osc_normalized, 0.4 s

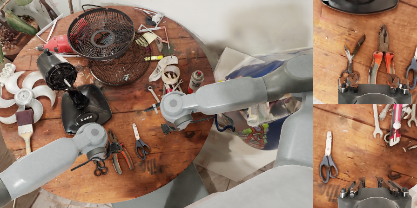R 347 -143 99, 1 0 -100, 1 -100 0, 26. L 364 127 72, 1 0 -100, 3 -100 0, 74. Camera 135 22 1075, 34 -15 -93, -41 -91 0

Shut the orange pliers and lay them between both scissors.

[0.000, 0.000, 0.000, 0.000, 0.000, 0.000, 0.44, -0.154, 0.121, 0.075, 0.000, 0.000, 0.000, -0.66]
